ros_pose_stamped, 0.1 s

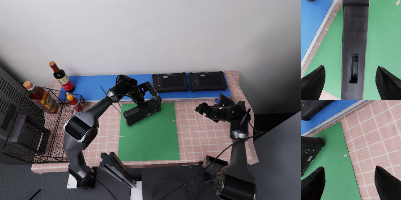R 236 -276 201, 48 32 -82, -28 -83 -49, 59. L 325 19 167, 14 -19 -97, -89 -45 -4, 62. Camera -140 -20 965, 51 -1 -86, -5 -100 -2
right_pose: {position: {x: 0.2360, y: -0.2763, z: 0.2005}, orientation: {x: -0.932, y: 0.201, z: -0.211, w: 0.216}}
right_gripper: {position: 0.0593}
left_pose: {position: {x: 0.3252, y: 0.0193, z: 0.1668}, orientation: {x: 0.845, y: -0.522, z: 0.108, w: 0.045}}
left_gripper: {position: 0.0615}

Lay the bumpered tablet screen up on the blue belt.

right_gripper: {position: 0.0604}
left_pose: {position: {x: 0.3245, y: 0.0161, z: 0.1393}, orientation: {x: 0.843, y: -0.530, z: 0.079, w: 0.043}}
left_gripper: {position: 0.0622}
